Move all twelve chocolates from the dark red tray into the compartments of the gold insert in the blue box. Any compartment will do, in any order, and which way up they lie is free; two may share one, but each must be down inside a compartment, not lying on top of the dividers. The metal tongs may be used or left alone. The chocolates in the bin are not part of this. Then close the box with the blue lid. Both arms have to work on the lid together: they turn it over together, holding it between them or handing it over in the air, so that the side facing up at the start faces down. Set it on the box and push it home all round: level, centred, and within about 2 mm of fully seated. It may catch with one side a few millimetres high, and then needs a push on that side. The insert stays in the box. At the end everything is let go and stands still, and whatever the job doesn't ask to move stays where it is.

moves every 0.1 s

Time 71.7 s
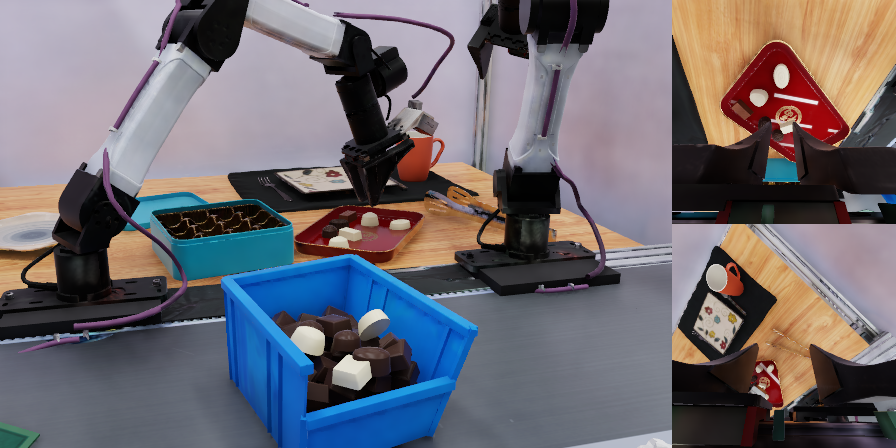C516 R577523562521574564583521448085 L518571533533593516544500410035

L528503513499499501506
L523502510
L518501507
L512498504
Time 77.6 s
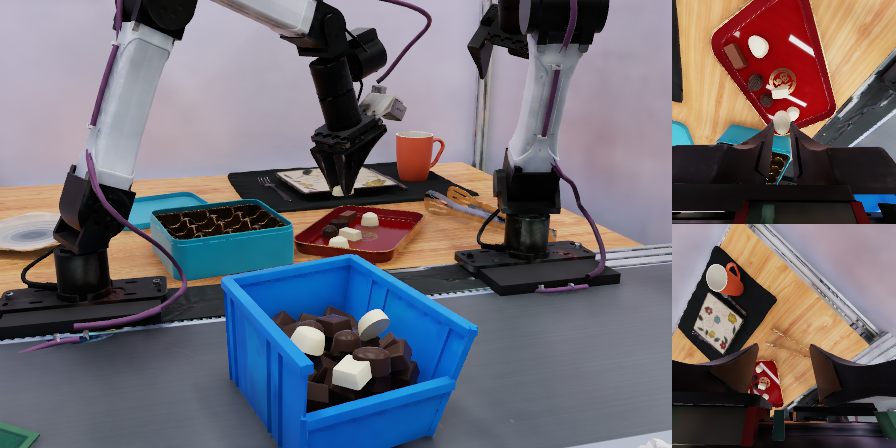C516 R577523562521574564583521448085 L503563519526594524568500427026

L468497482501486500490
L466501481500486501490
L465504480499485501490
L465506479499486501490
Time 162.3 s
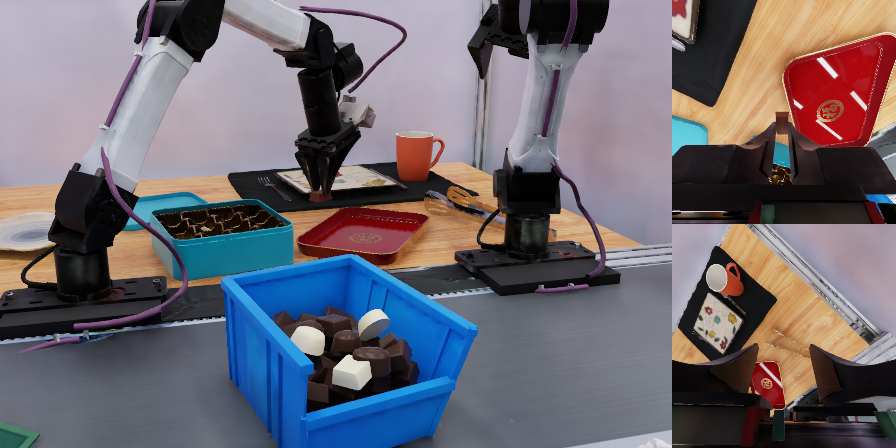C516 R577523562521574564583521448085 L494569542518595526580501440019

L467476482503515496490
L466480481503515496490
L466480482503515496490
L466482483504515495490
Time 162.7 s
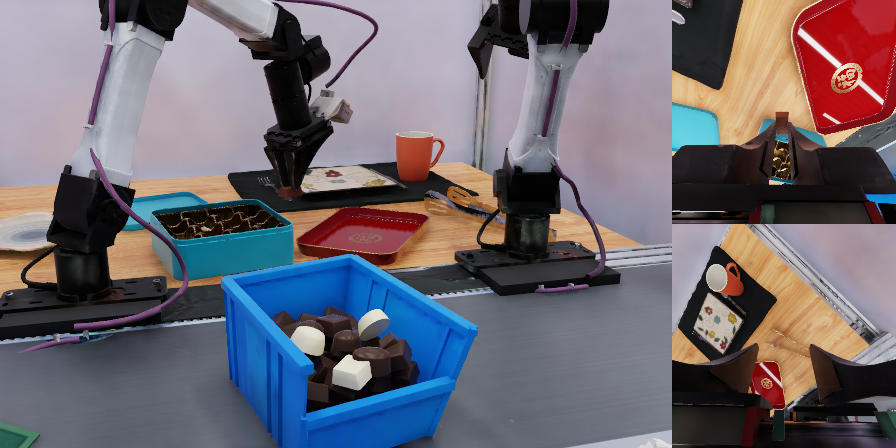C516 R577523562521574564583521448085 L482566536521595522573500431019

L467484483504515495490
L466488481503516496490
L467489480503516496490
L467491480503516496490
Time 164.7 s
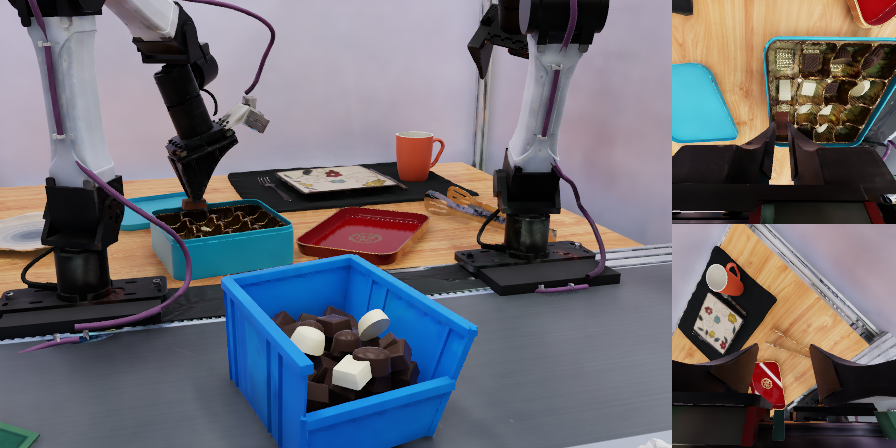C516 R577523562521574564583521448085 L446567519530595514544499410019

L502499495501501496490
L504498496501501496490
L504498495501501497490
L504498495501501497490
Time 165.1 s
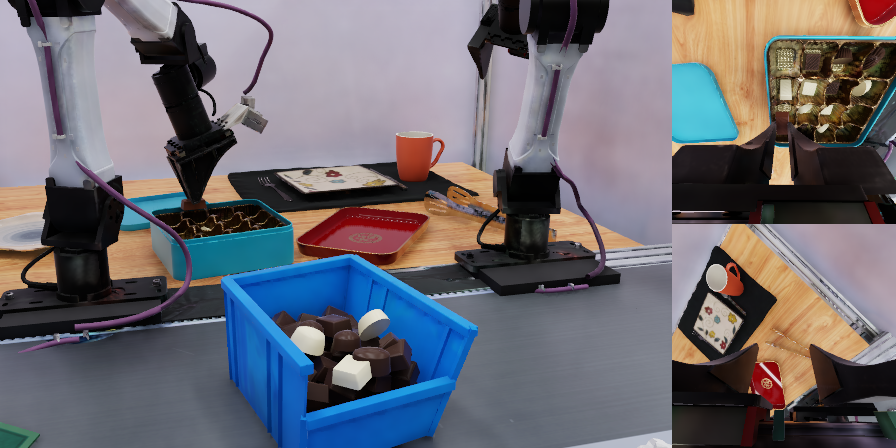C516 R577523562521574564583521448085 L446567519530594514544499410019

L504498494500501497490
L503498495500501497490
L503498497
L502500498
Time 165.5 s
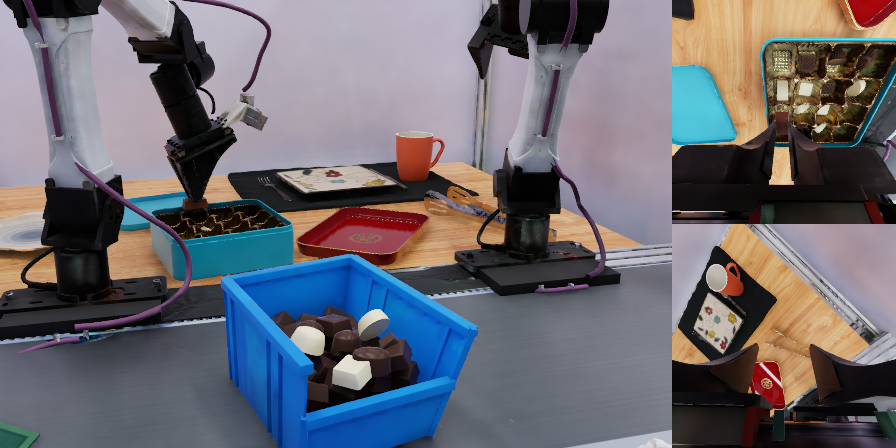C516 R577523562521574564583521448085 L446566518532593515544499410019

hold
hold
hold
hold
L499511499
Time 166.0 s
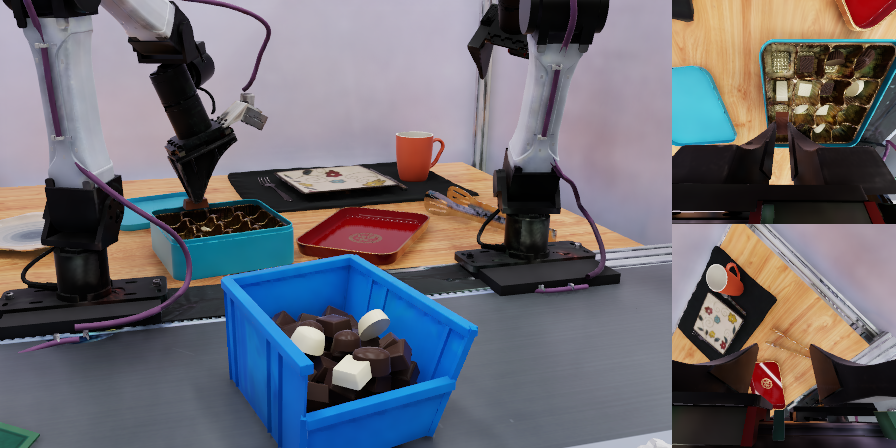C516 R577523562521574564583521448085 L447566518533593514543498410019

L498520500
L498524500
L499522503
L500518505
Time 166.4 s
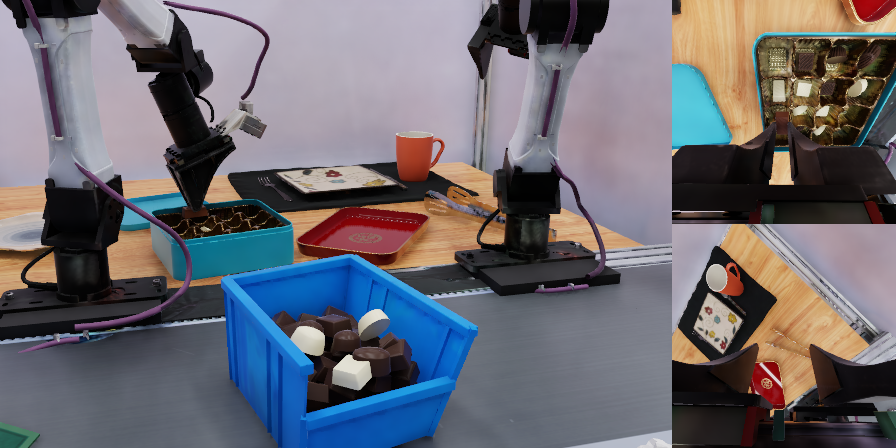C516 R577523562521574564583521448085 L446569517533593514543498410019

L500518505
L500517505
L500517505
L500517505500500501514
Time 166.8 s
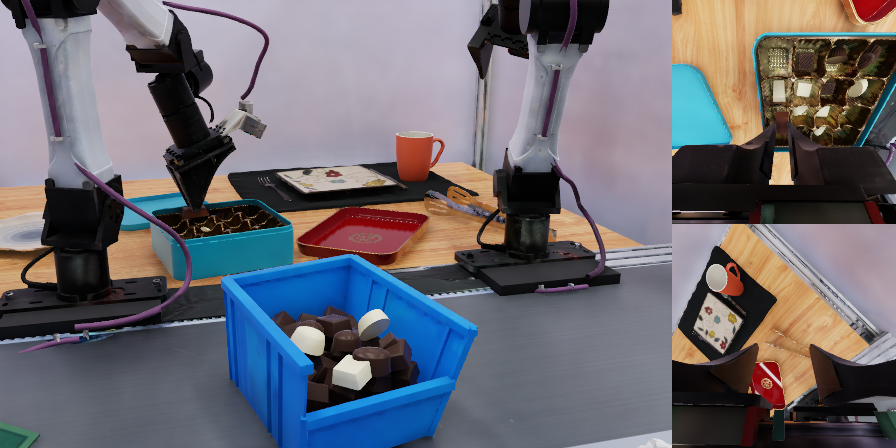C516 R577523562521574564583521448085 L446570517534593515543498410020

L500517505500500501507
L499516504
L499507505
L499502504
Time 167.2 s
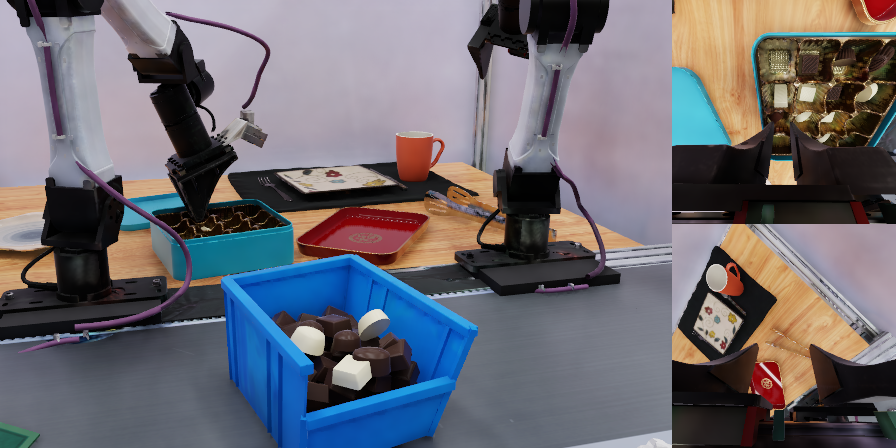C516 R577523562521574564583521448085 L447573518534593515543499410026

L498502500
L498502499
L498489500
L497475500
L491465508499498502500
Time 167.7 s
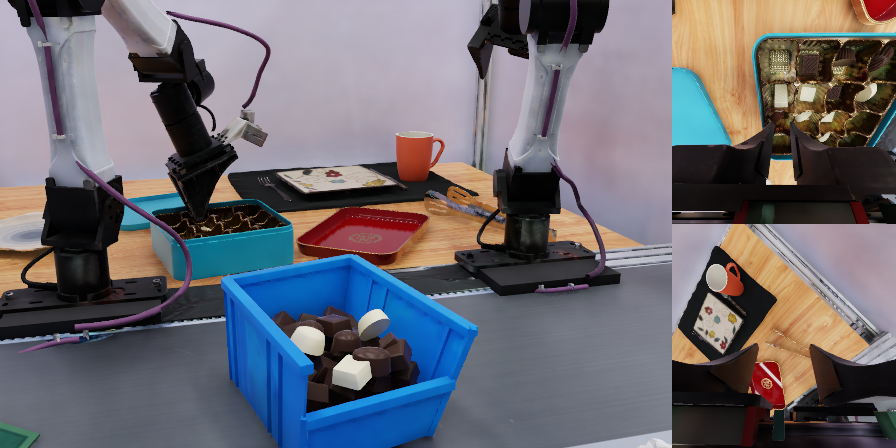C516 R577523562521574564583521448085 L447572518534593514543498410026

L486456516499497503500
L477465525499496504500
L472480525496497506500
L469499523494498507500
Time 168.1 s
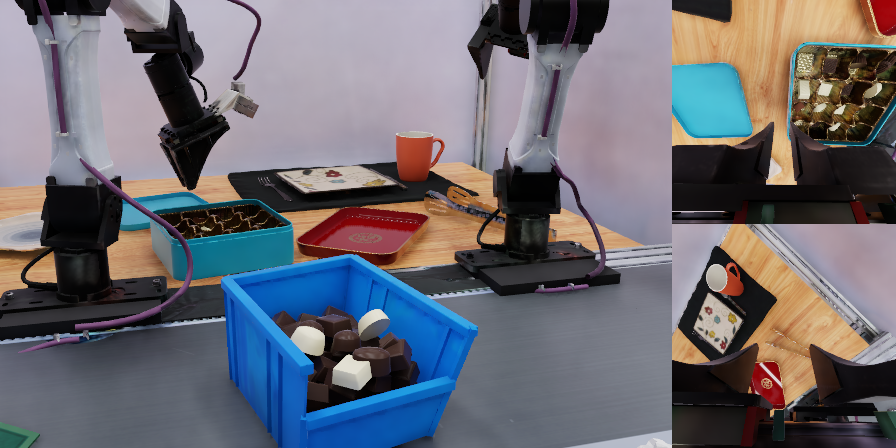C516 R577523562521574564583521448085 L441563528531594517547500412026

L469507523493498507500
L472512524496499506500
L474513526498499505500
L482507518500499504500
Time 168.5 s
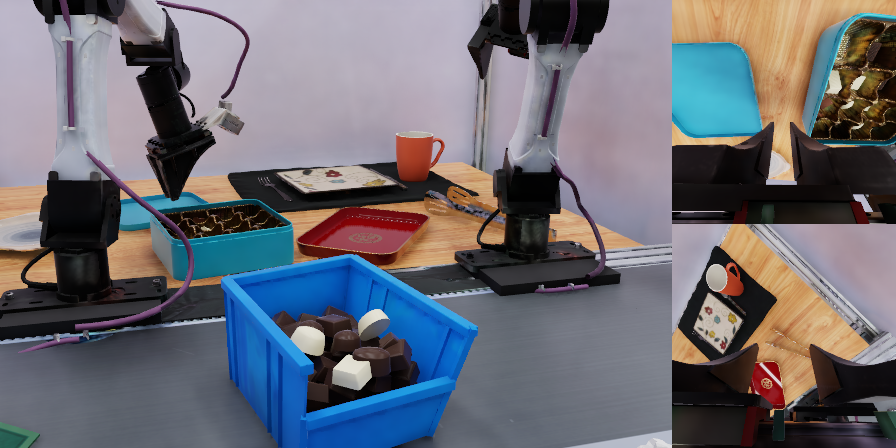C516 R577523562521574564583521448085 L433570534526596510550496413026

L485506519501499504500
L487504520502499504500
L487505523503499503500
L488504520502499503500
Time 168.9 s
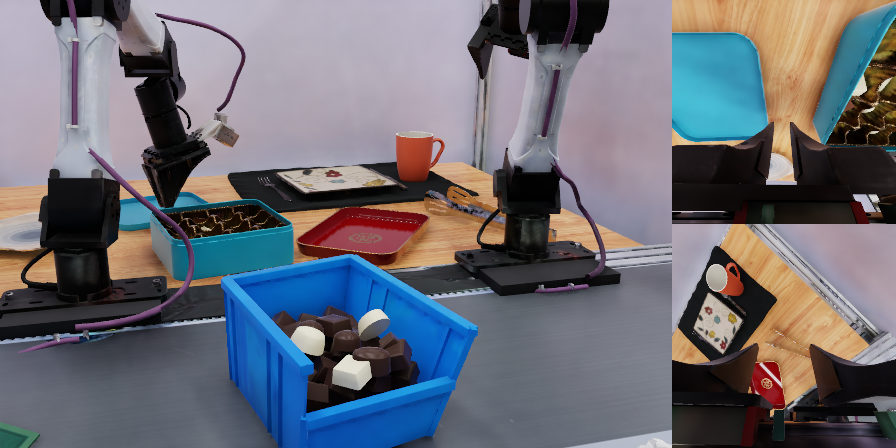C516 R577523562521574564583521448085 L429575538524597509551495414026

L490502516503500502500
L492499515503500502500
L493498514503500501500
L493499514503500501500
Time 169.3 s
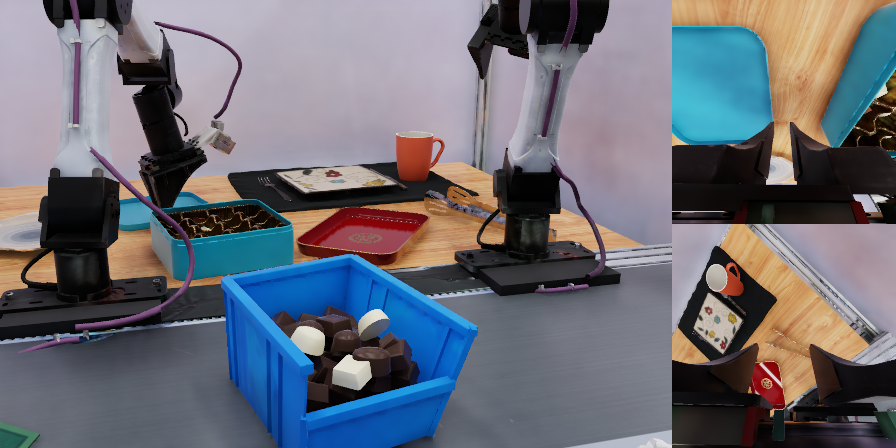C516 R577523562521574564583521448085 L427578540523597509551495414026

L494499513503500501500
L494498513503500501500
L495498513503500501500
L496496511
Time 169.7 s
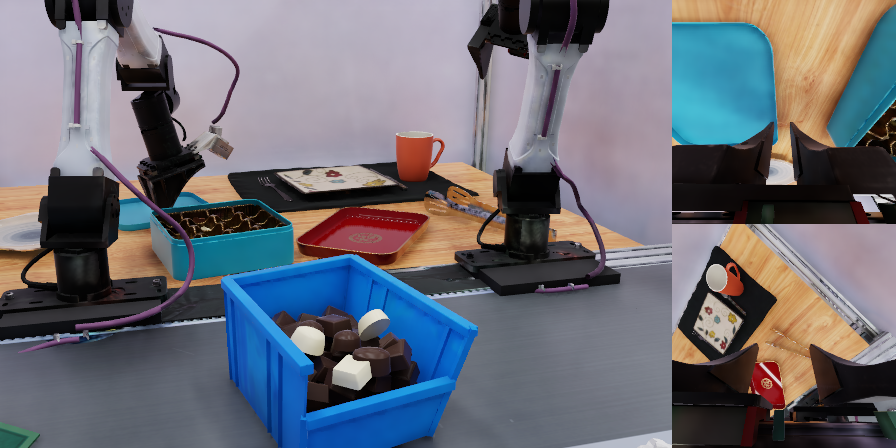C516 R577523562521574564583521448085 L426581541523597509551496414026

L497494510
L497492509503500501500
L498491509
L498491508
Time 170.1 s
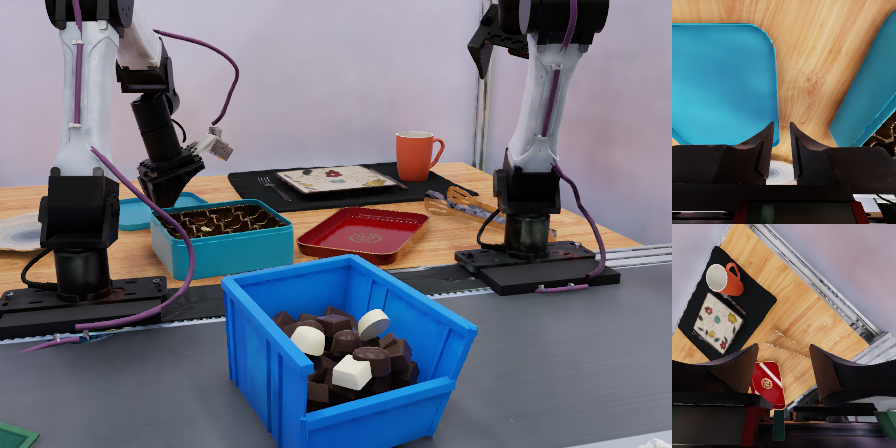C516 R577523562521574564583521448085 L426581542523597509551496414026

L498491507
L498492506
L498495503
L498497500
